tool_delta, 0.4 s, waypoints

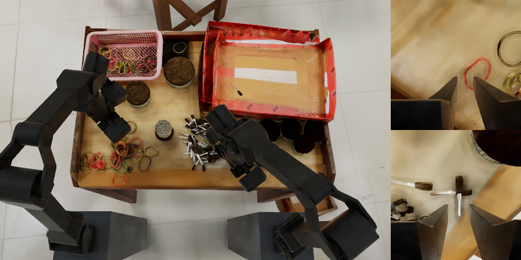R 113 859 175, 0 100 0, 59 0 -81, 23. L -241 861 294, 0 100 0, 70 0 -72, 18. Camera 882, 1 95 30, 100 -2 0

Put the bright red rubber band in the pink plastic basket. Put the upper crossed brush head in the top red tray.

R499500511500500501499 L499500512500500500499
